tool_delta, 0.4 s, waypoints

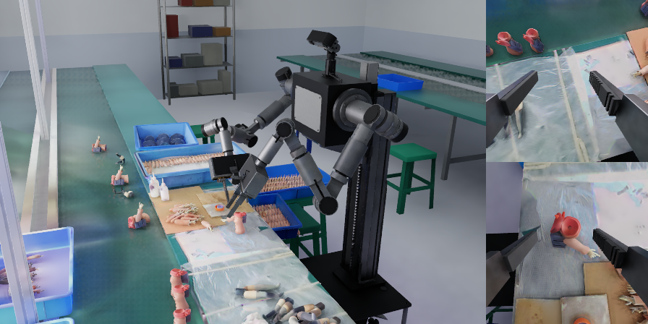R -20 755 1644, 20 83 -53, -94 0 -35, 66. L -42 659 1368, -54 84 -4, -9 -1 100, 60. Camera 869, 0 34 94, 100 0 0

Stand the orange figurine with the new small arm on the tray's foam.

R491502536504501496500 L500500500500500500501
